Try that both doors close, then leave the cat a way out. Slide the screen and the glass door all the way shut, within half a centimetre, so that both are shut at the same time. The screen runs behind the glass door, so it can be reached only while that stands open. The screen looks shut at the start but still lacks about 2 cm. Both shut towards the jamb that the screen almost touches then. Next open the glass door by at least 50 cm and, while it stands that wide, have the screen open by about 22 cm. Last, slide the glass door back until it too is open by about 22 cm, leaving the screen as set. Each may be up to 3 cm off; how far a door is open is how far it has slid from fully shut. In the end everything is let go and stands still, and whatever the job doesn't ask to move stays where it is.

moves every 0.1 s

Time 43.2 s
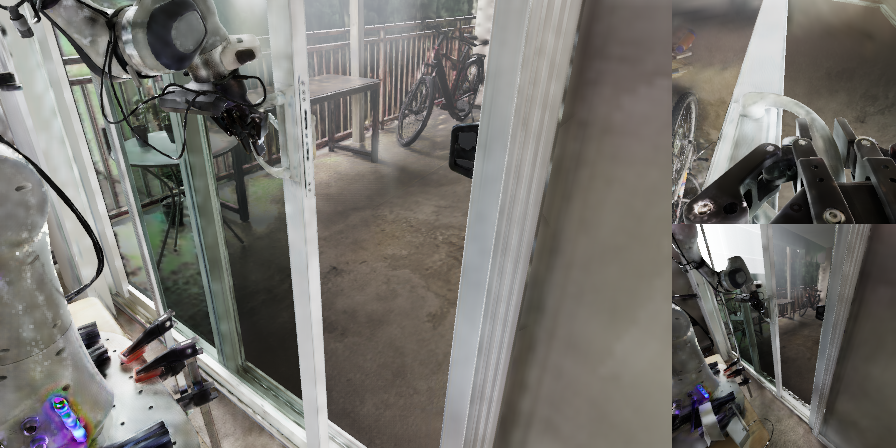C528 R462570465524592531415504553025e400458354

R577500434500508497490
R575500436501508497490
R574500437501508497490
R573500438501508497490
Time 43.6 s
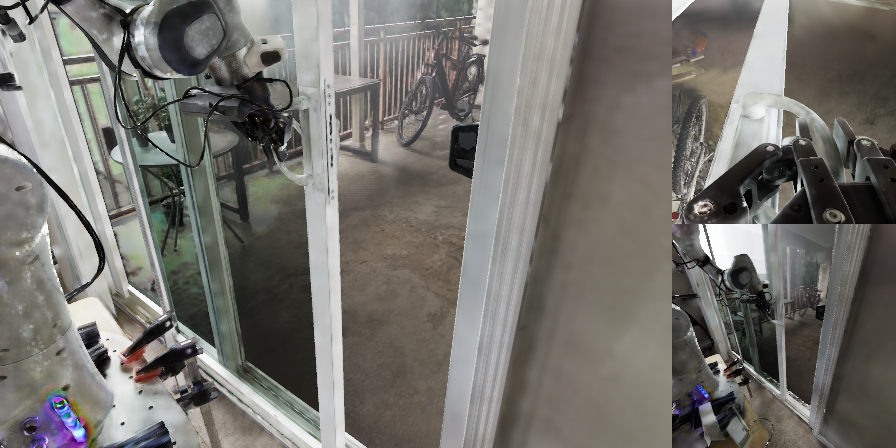C528 R472570456524592530416504554025e400458351

R572500439501509497490
R571500440501509497490
R571500440501509497490
R571500439501509497490
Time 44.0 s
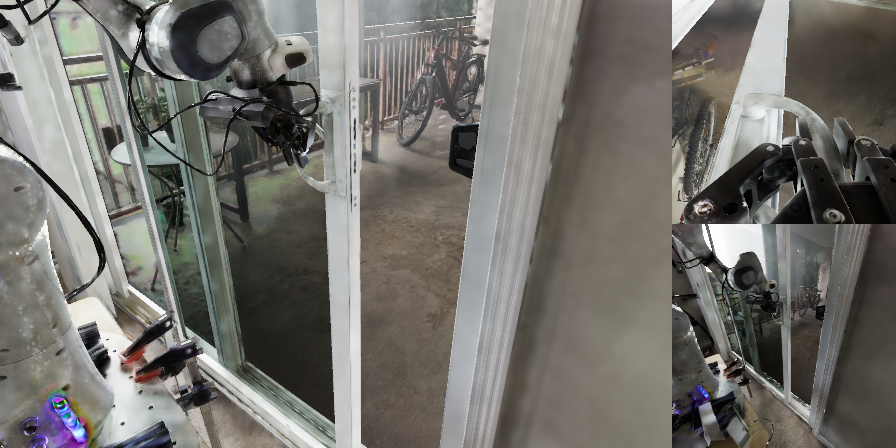C528 R484570446524592530416504554025e402458348

R572500439501509497490
R572500438501509497490
R570500441501509497490
R567500443501510497490
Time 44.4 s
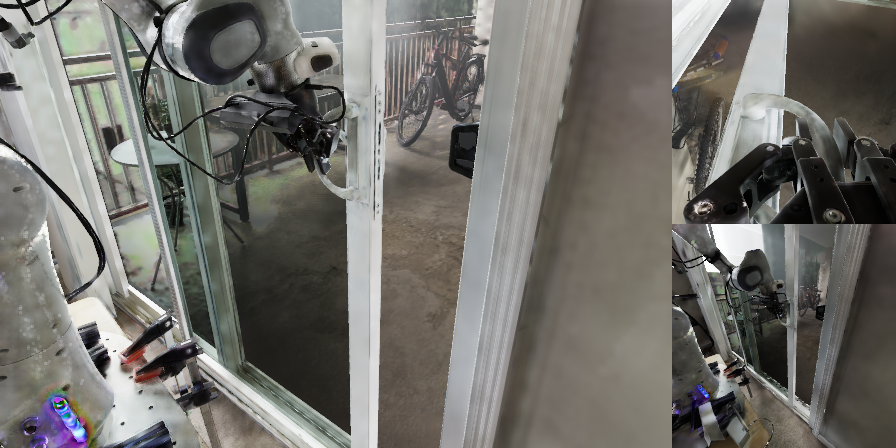C528 R495570438524592530416504555025e404458347

R557500452501509497490
R547500460501509497490
R538500468501508497490
R530500475500507498490
